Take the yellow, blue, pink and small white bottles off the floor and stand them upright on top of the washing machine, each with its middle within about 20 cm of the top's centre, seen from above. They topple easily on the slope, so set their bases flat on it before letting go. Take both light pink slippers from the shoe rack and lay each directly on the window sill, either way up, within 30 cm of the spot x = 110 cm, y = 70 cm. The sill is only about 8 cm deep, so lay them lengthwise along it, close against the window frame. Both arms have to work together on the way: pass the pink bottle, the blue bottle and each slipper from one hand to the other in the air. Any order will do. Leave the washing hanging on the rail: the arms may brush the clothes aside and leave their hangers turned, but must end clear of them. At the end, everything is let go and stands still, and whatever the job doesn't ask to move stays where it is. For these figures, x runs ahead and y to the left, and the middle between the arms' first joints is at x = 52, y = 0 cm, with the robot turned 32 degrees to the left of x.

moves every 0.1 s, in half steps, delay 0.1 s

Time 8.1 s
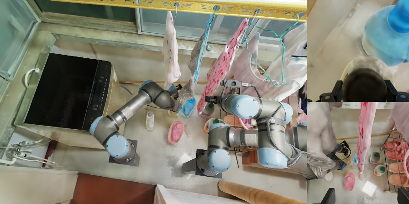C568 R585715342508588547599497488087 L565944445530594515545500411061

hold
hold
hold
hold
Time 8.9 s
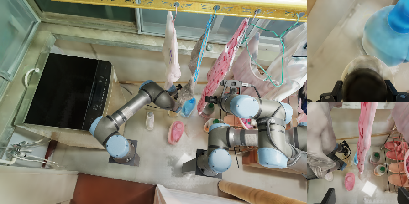C568 R585715342508588547599497488087 L565944445530594515545500411061

hold
hold
hold
hold
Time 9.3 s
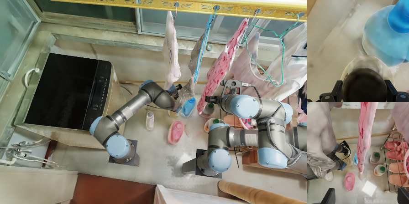C568 R585715342508588547599497488087 L565944445530594515545500411061

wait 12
L500476500
L500454498
L502426500
L504418502
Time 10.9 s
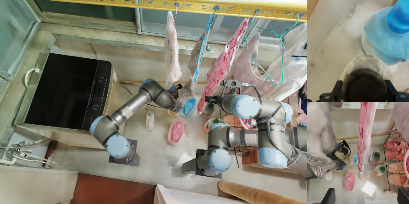C568 R585715342508588547599497488087 L564940444530594515545500411061

L493398491502496504490
L484386477503494508490
L471364460505490512490
L464356453505488514490
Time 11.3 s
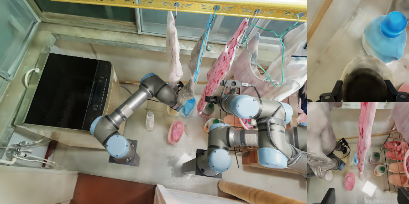C568 R585715342508588547599497488087 L563925442527595516547501412061

L453350444507486513490
L449354446507488511490
R488520499498500494500 L441358445507488507490
R476540500495502490500 L437358447506488505490
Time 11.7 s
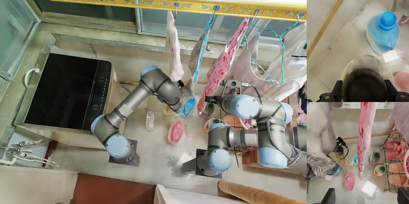C568 R585715342508588547599497488087 L553897431517596522554509416061

R454580500490502481500 L430360450506486501490
R444602499488502477500 L426362454506486498490
R432628498488502471500 L418366459503486494490
R432636498488502473500 L413366463501488494490
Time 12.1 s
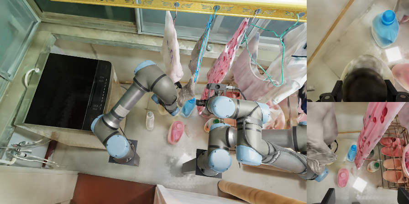C568 R577729342519589542598485488087 L540872422515596526560512421061

R432644502488502473500 L409366471501488492490
R436644503486502475500 L408366476499486490490
R440646505486500477500 L406366484499484488490
R446648506486500481500 L407364488497486488490
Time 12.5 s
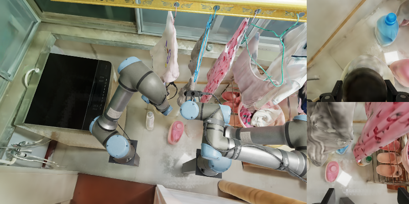C568 R565755342534588535594468488087 L524849417517595527567509426061

R453650510487500485500 L409364496497486490490
R459652513487502487500 L411362497495486490490
R465654519487500489500 L414362503495484490490
R472654522487500491500 L414360505495484490490
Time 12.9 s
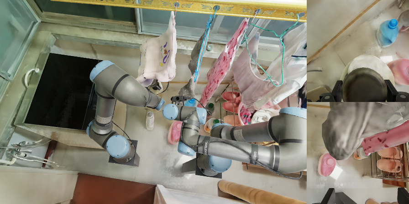C568 R556782344542587527591459491087 L508824416521594527574503433061

R480654526488502495500 L416360507495484490490
R486656525488504499500 L418358507495486490490
R494658527488506503500 L418358505495486492490
R498658526490506503500 L418356505495486492490
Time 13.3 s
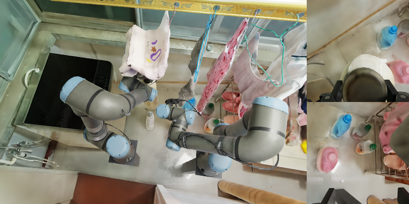C568 R552809348544587520590456493087 L492800417524594525580496440061

R502656526492508503500 L418356503497484492490
R502658524494506504500 L418358501497484492490
R506658522497506506500 L415360497498484494490
R507658517499504506500 L415360495498484494490
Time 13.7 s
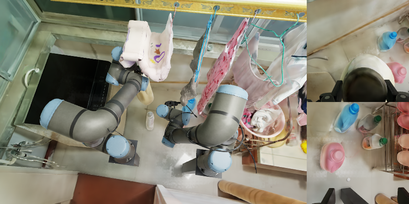C568 R551838353542590515591459491087 L477774417525593525585491449061

R511658517500504506500 L413360491500482494490
R511658517501504508500 L413362489500482494490
R518658521499506514500 L409364488500482494490
R522656522498506518500 L405366488500482494490
